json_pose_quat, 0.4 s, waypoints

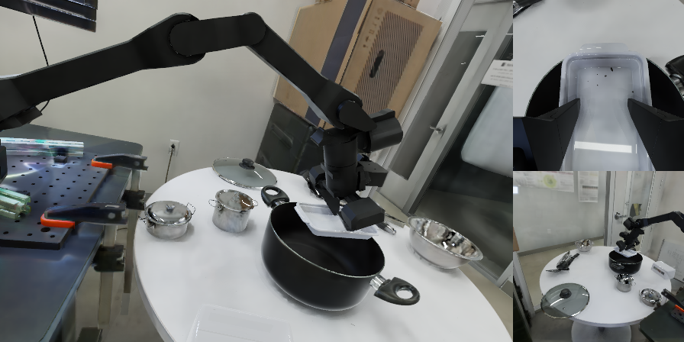R 599 -95 144, 47 -4 -88, -15 -99 -4, 61. Camera 172 -444 391, 46 81 -36, 88 -38 27
{"arm": {"position": [0.599, -0.095, 0.144], "rotation": [0.001, 0.967, -0.080, 0.242], "gripper": 0.061}}

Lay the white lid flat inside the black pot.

{"arm": {"position": [0.600, -0.095, 0.046], "rotation": [0.000, 0.967, -0.083, 0.242], "gripper": 0.086}}
